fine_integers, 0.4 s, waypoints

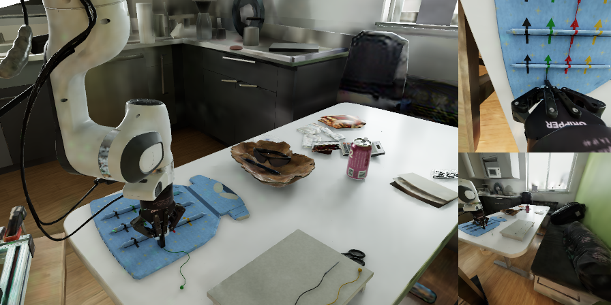R 360 159 20, 0 1 -100, 97 24 0, 1. Camera 277 -510 572, 32 84 -44, 93 -36 0
35950,15853,2021,-19339,-24699,-63,125

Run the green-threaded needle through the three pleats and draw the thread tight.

35417,17966,2146,-19388,-24652,15,0
